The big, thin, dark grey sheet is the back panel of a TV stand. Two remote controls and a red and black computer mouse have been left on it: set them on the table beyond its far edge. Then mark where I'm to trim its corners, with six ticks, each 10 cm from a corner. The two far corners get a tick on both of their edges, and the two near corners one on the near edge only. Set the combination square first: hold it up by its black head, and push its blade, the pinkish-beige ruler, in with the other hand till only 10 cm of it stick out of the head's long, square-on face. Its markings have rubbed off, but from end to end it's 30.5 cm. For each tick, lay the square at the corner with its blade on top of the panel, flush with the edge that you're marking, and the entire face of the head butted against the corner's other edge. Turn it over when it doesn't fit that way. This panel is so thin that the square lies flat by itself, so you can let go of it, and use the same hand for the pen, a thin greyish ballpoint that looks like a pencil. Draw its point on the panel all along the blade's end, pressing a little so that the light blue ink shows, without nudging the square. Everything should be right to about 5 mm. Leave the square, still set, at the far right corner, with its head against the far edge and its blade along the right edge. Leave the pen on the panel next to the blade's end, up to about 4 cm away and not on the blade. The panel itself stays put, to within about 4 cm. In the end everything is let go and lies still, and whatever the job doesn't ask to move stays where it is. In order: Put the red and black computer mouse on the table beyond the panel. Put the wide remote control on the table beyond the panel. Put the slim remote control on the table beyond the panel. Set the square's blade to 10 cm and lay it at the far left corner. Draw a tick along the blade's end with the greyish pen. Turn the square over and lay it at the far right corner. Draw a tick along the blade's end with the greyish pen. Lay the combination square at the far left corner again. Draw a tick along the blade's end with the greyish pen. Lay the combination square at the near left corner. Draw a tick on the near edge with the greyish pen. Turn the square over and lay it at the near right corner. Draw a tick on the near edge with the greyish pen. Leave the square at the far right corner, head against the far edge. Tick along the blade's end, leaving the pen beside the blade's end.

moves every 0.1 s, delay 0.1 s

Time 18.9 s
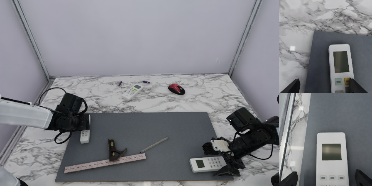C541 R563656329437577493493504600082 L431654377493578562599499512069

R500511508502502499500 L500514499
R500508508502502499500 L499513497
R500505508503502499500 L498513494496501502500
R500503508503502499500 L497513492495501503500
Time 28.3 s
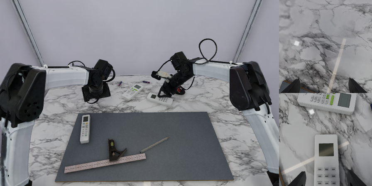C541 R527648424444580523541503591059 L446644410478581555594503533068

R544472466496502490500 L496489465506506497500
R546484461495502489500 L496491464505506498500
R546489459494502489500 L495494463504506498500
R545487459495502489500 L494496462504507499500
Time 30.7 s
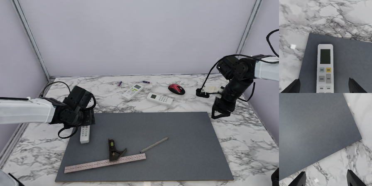C541 R577635374480597512548499588058 L438645374489578562598499519068

R515505475495500496500 L499502499
R515505475495500496500
R514505477495500496500
R512504479495499497500
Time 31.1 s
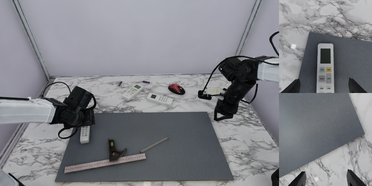C541 R578635371481597512548499588058 L438645374489578561598499519068

R510504482496499497500
R509504482496499497500
R509504483496500497500
R509504483496500497500
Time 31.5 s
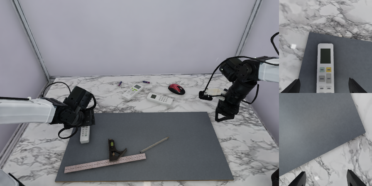C541 R579635370482598511548499588058 L438645374489578561598499519068

R507503485496500498500
R505502490497500499500
R503501495
R501501498
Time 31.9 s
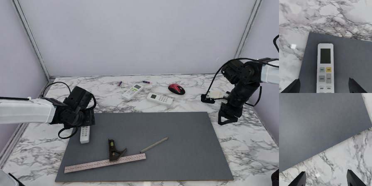C541 R581636367483598508548501588058 L438645374489578561598499519068

hold
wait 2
L500505499500501500500
L500509499
L501517499500503500500
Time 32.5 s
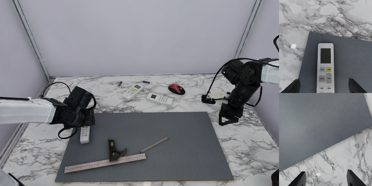C541 R582636366484598508548501588058 L438646374489579561598500519068

L503519501501503500500
L505515504502503499500
L506511506503502498500
L506507508504502498500
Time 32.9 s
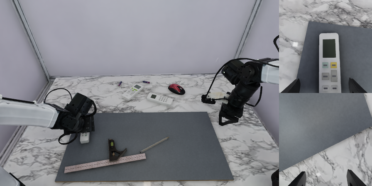C541 R582636366484598508548501588058 L437653372488581558599502517068

L505506508504502498500
L505506507504501498500
L505504507504501498500
L505504507504501498500
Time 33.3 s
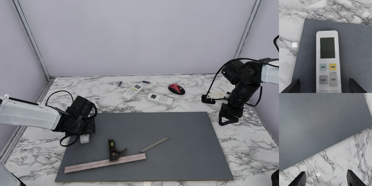C541 R582636366484598508548501588058 L437656372489580559599502516068

L504505506504501498500
L504504506503501498500
L504501506503501498500
L504498506503500498500
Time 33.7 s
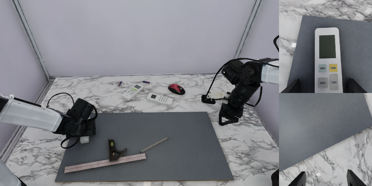C541 R582636366484598508548501588058 L437659372489580559599502516068

L504497506503500498500
L503497505503500499500
L503497505503500499500
L503497505
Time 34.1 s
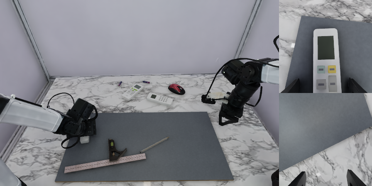C541 R582636366484598508548501588058 L438658373490579560599501516068

L502498503
L501499502
hold
hold
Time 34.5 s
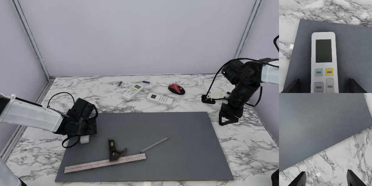C541 R581636366484598508548501588058 L438658373491579561599500515068

hold
hold
L499500500500500500460
L499500500500500500460
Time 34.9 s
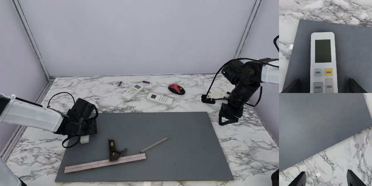C541 R581636366483598508548501588058 L439658373491579561599499515062

L499488502500499500460
L499476504500499500466
L501457515500496500466
L504438527501494500466
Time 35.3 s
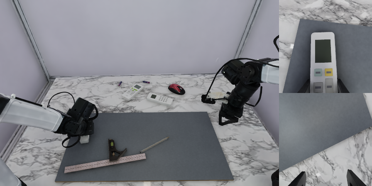C541 R581636366483598508548501588058 L439656373490580559599501515034

L508443540502493499490
L506460542502492500490
L500483539498491501490
L493500524495492502490
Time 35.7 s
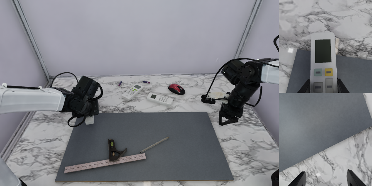C541 R581636366483598508548501588058 L445641388490577563598498518034

L495499527497492501490
L498492533500491500490
L504489545501491499490
L501490539502491499490
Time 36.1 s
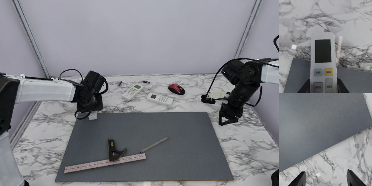C541 R581636366483598508548501588058 L447643397486579560598501522034

L499491537501491499490
L498492537501491499490
L501491545501490499490
L498492537501491499490
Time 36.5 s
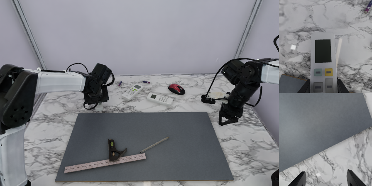C541 R581636366483598508548501588058 L451643409484579560597500526034

L497498534500491500490
L496504533500491500490
L498507540500490500490
L495505530500491500490
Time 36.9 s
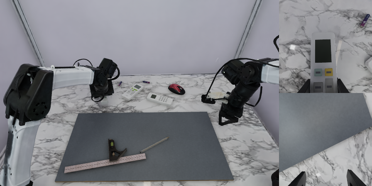C541 R581636366483598508548501588058 L454645421482579559595500530034

L493509525500491500490
L491510521500492500490
L493510525502492500490
L493510524502492500490
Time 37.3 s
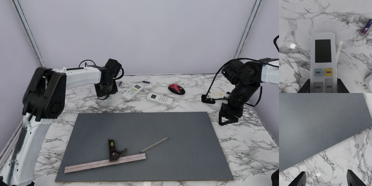C541 R581636366483598508548501588058 L455651427480579558594500533034

L491505517501492500490
L490501513502493499490
L489498511502494499490
L489499510502494499490
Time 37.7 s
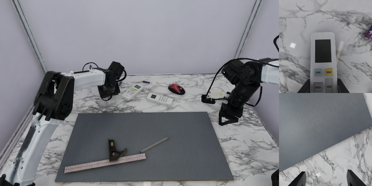C541 R581636366483598508548501588058 L456657431478580556594501535034

L489500511503494499490
L490500510503494499490
L489498509503495499490
L490497509504495499490
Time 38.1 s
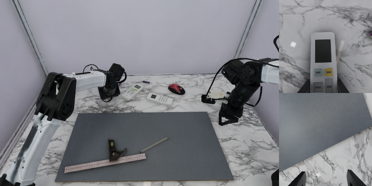C541 R581636366483598508548501588058 L456660431477580555593502536034

L490499509504495499490
L490498509503495499490
L490498507503495499490
L490498506502495499490
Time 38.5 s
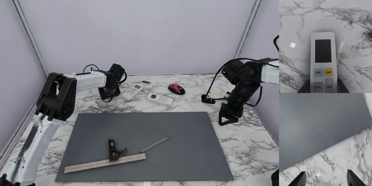C541 R581636366483598508548501588058 L456660432477579556593501536034

L490497506502495499490
L490497506502496499490
L490497506502496499490
L490497505502496499490
L491497504501497500490
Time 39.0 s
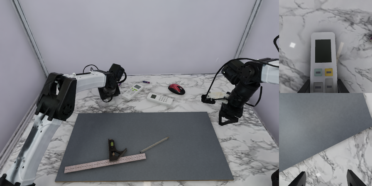C541 R581636366483598508548501588058 L455660433477579557593500538034

L495497503
L500497501
L503497500
L503497500
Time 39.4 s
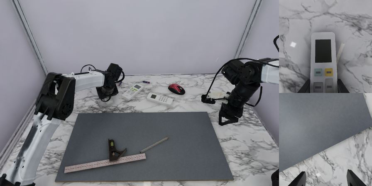C541 R581636366483598508548501588058 L453660434475579557591500540034

L503497500
L503498500
L503499499
L502501498
L502502497
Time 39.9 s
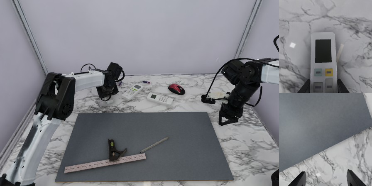C541 R581636366483598508548501588058 L453659434475578557591499540034

L501501498
L501501498
hold
hold
